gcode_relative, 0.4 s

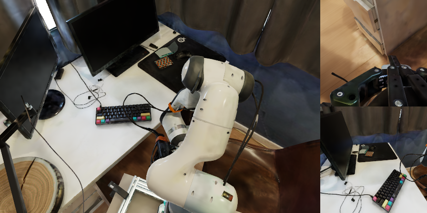R 215 -192 -103, 53 50 -68, 51 -83 -21, 1. Camera 0 207 1044, 22 -55 -81, -93 -36 -1

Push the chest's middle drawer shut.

G91 G1 X30.8 Y46.2 Z-48.6 A9.4 B-6.5 C-4.4 S0.0
